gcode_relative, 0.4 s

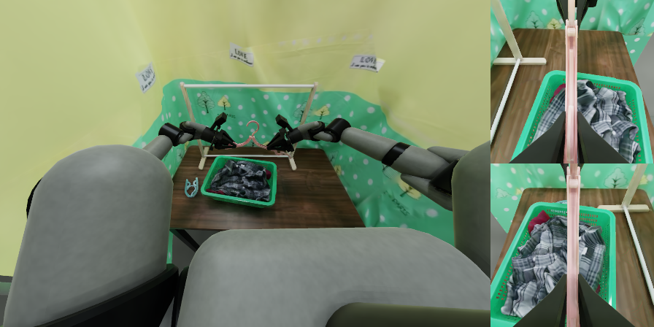R 527 -52 281, 2 85 -52, 100 -3 -1, 10. L 531 102 290, -3 -89 -45, -100 3 1, 10. Base. Camera 63 58 661, 69 -1 -72, -1 -100 0

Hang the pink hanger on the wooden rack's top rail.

T1 G91 G1 X0.2 Y-0.8 Z-1.0 A-0.5 B0.0 C0.0 S0.0
T2 G91 G1 X-0.2 Y-0.4 Z0.5 A0.0 B0.0 C0.0 S24.7
